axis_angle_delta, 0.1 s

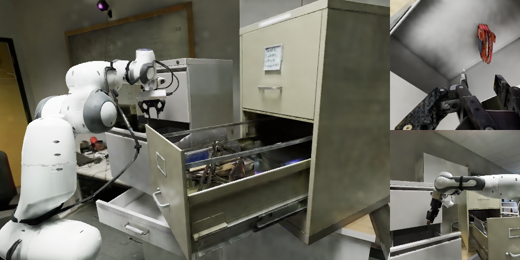R 657 256 392, 27 23 -93, -66 76 -1, 41. Camera -168 -551 589, 81 54 -24, 54 -84 -5

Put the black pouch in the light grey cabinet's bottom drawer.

position: -1.5 -4.0 0.1; rotation: 0.14 0.19 -0.97 6.7; gripper: 4.1
